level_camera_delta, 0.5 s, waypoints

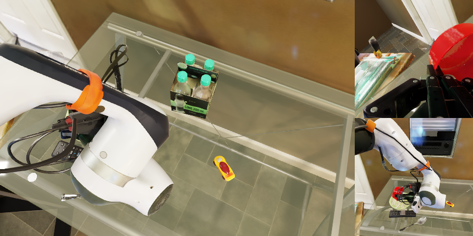R -270 524 283, -70 25 67, 69 49 54, 4. Camera 633, 0 89 45, 100 0 0

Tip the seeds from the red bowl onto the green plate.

R465481497485478446496
